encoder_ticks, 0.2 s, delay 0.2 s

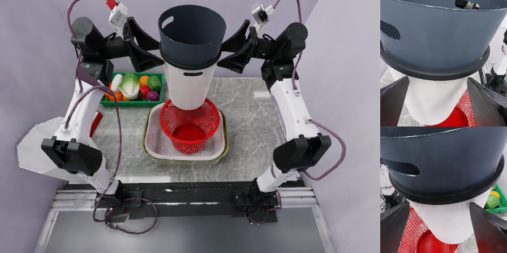R joints 5 97 105 17 -78 30, 365 -108 505, 10 99 10, 99 -9 -8, 86. L joints -9 97 108 9 73 -25, 362 89 511, 13 -99 10, -99 -12 8, 83. Camera -124 7 864, 51 -3 -86, -2 -100 2
2101,3152,3243,2245,1162,2391,86,1946,3146,3280,2152,2884,1766,83

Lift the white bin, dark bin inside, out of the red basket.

2119,3302,3381,2434,1210,2518,85,1951,3296,3407,2368,2863,1618,83
